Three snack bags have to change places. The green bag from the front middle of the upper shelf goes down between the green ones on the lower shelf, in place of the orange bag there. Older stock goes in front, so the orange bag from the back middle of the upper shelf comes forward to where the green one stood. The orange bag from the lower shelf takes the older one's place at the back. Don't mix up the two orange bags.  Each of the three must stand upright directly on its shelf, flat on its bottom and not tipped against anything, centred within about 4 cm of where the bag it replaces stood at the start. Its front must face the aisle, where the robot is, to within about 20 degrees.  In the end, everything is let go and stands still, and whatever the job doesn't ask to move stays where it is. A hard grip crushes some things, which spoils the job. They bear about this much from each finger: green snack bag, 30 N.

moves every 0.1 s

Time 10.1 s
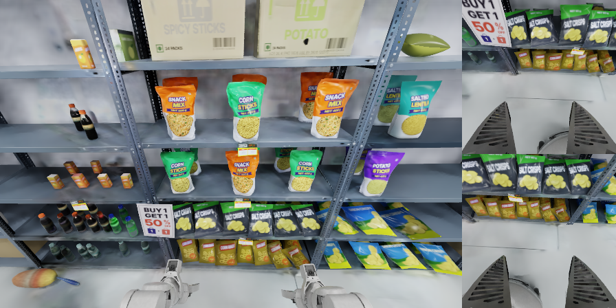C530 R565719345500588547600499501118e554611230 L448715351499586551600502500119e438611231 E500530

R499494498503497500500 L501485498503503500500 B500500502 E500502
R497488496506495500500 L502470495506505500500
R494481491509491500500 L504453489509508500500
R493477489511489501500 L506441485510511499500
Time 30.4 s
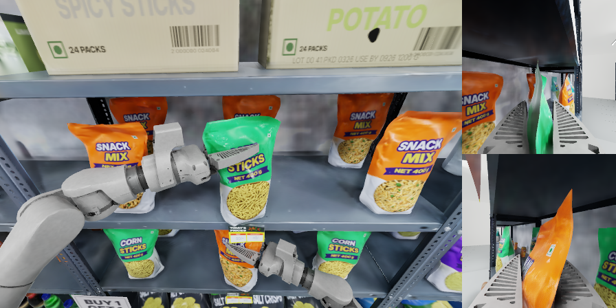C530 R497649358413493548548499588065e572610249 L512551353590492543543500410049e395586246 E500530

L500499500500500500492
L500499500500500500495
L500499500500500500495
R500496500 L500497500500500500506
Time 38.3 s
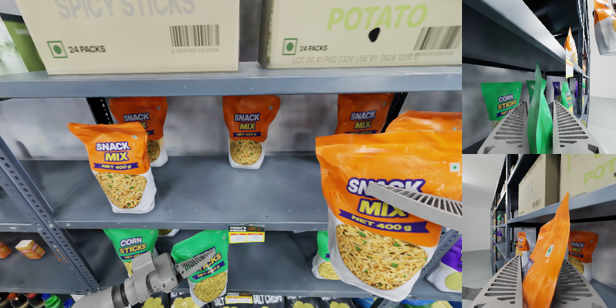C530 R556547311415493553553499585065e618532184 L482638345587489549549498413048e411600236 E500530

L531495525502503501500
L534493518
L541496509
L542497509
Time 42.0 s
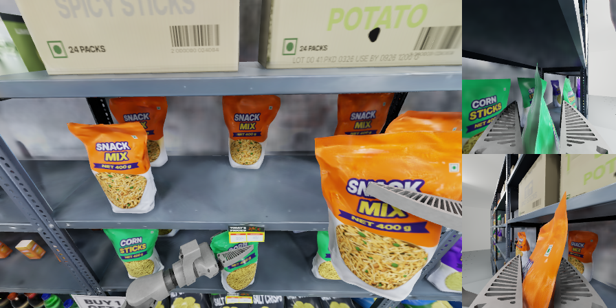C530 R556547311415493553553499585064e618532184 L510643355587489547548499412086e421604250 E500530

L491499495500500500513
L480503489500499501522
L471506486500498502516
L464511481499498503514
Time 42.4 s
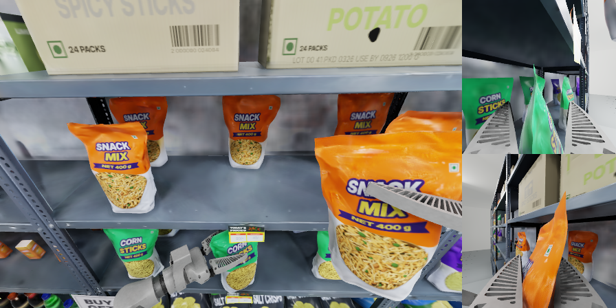C530 R556547311415493553553499585064e618532184 L503644352587490548549499413108e418603246 E500530

L461513479498497504507e477488481
L460516477498497505508e476487480
L460518476498497505506
L468524478496492508505
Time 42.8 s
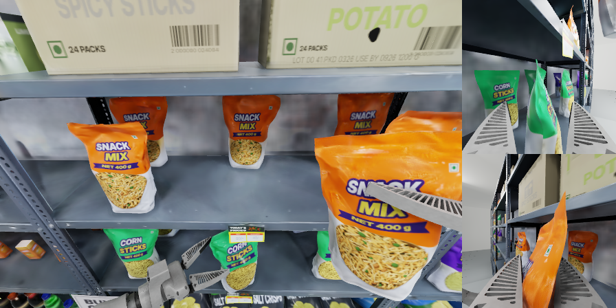C530 R556547311415493553553499585064e618532184 L486650343584498554554500416118e409598237 E500530

L477533477493488510500
L486538474491487511500
L489539476491486511500
L492531480492489509500
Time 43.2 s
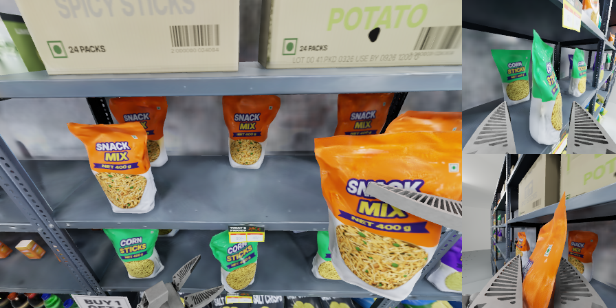C530 R556547311415493553553499585064e618532184 L480664336572516568569500427119e406594221 E500530

L494524483493491506500
L497513491496495503500
L499505496
hold
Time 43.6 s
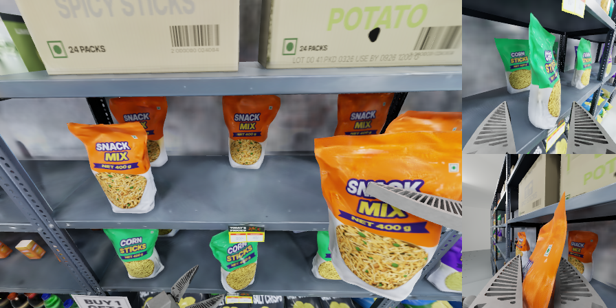C530 R556547311415493553553499585064e618532184 L480669332567522571573499431119e406592215 E500530

hold
hold
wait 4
L502509502499499502500
L505518504497497504500
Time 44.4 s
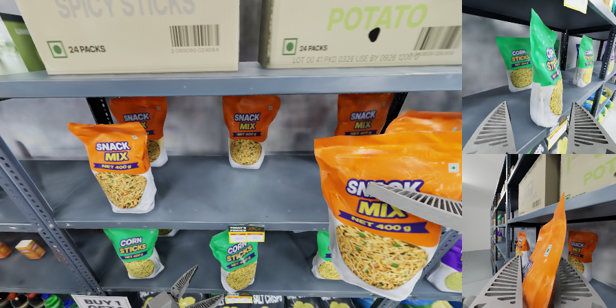C530 R556547311415493553553499585064e618532184 L479672333565524572574500433119e407593215 E500530

L510530506495496505500
L513536509494495506500
L514534514496497504500
L516529517
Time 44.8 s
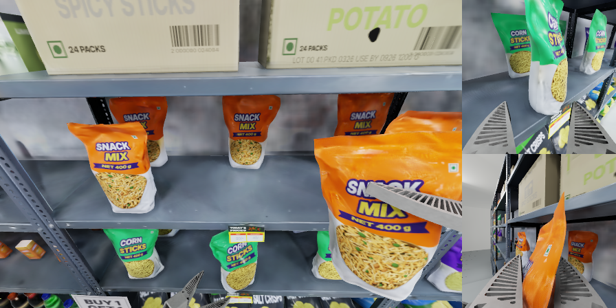C530 R556547311415493553553499585064e618532184 L483684336560533573577501436119e411597217 E500530

L510520523
L505512527
L498504525
L493499522
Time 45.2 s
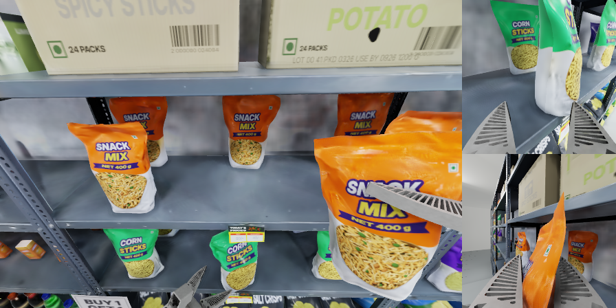C530 R556547311415493553553499585064e618532184 L484691346560534573577501436119e416602228 E500530

L490497520
L487497521
L487496521
L487496522
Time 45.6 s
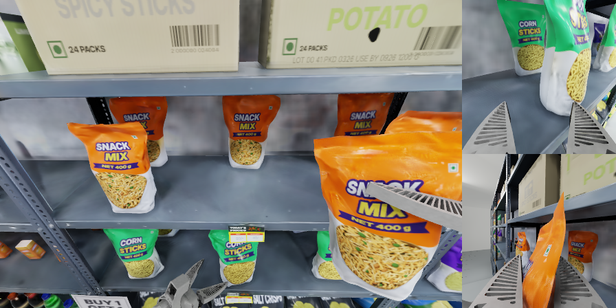C530 R556547311415493553553499585064e618532184 L480691352560533572577501436120e415602234 E500530

L490496518
L493496515
L496497509
L498498505
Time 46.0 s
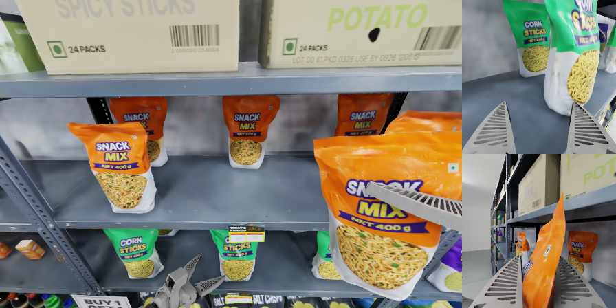C530 R556547311415493553553499585064e618532184 L478691357560533573577501436120e415602236 E500530

L499496494
L500493485
L497490471
L494487462
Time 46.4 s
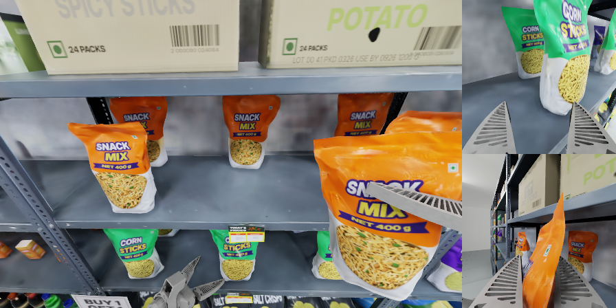C530 R556547311415493553553499585064e618532184 L477687351560532573577501436120e413600230 E500530

L490480452501502498500
L487475447503503497500
L486472445503504497500
L487471444503505496500
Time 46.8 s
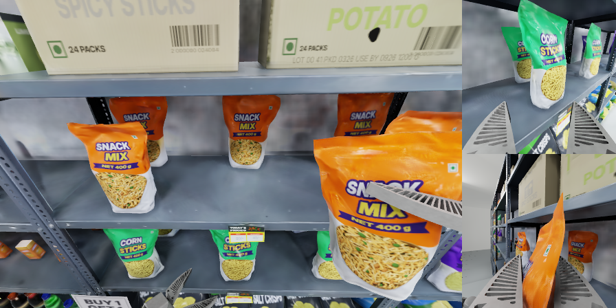C530 R556547311415493553553499585064e618532184 L473678335563528573575502434120e407593217 E500530

L488469446503505496500
L488467448503504497500
L491458456502504497500
L494451461501504497500
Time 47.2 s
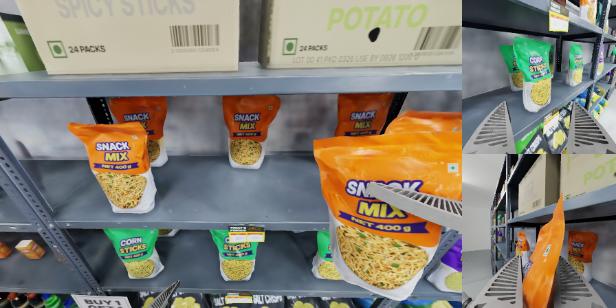C530 R556547311415493553553499585064e618532184 L467661316568521570572502430120e400580204 E500530

L499443473501503498500e484457470
L504441480500503498500e486455473
L507440486499502498500
L508440489
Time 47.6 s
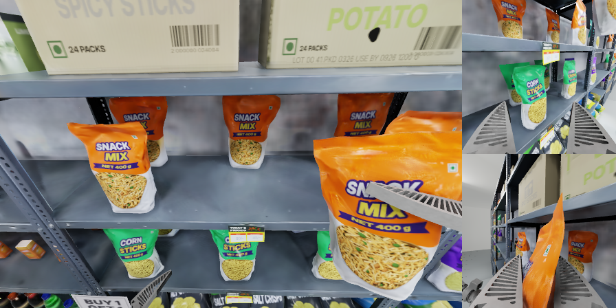C530 R556547311415493553553499585063e618532184 L467639311570518569570502429120e395565195 E500530

L508439492499502499500
L509440491499502498500
R500499500500500500504 L509440492
L508440493499502499500
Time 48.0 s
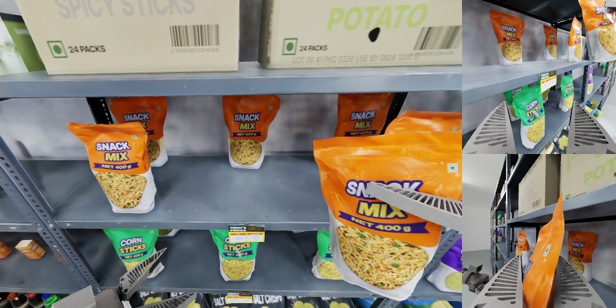C530 R556547311415493553553499585063e618532184 L469610311571517568569503428120e392543189 E500530

L507440493
L507441493e512459478
L509444502498502498500e509470486
L509446514499503498500
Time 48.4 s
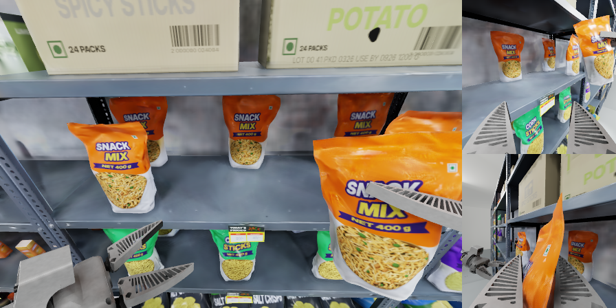C530 R556547311415493553553499585063e618532184 L470585313572517567568502426120e394528184 E500530

L511459516499503499500
L512472515499503499500
L507486509
L504495502
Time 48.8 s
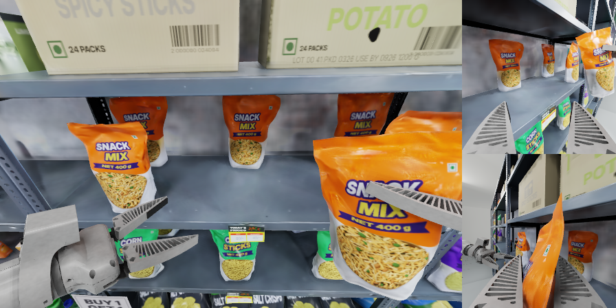C530 R556547311415493553553499585063e618532184 L473576318574517565566501424120e392525187 E500530

L502498499
L501498500
L501498500
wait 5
Le505512492
Le510525485
